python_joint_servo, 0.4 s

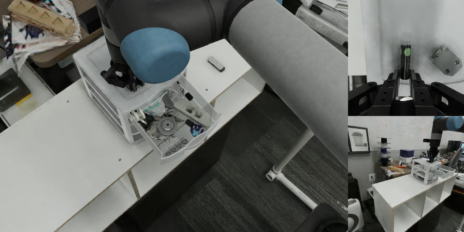R joints -196 -68 82 -104 -90 -16, 649 -48 200, 0 0 -100, 0 -100 0, 14. Camera 316 141 785, 34 -30 -89, -65 -76 1
arm.servo_j([-3.422, -1.192, 1.438, -1.815, -1.573, -0.280])
arm.gripper.move(0.014)

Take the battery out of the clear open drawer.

arm.servo_j([-3.422, -1.191, 1.439, -1.816, -1.573, -0.280])
arm.gripper.move(0.035)
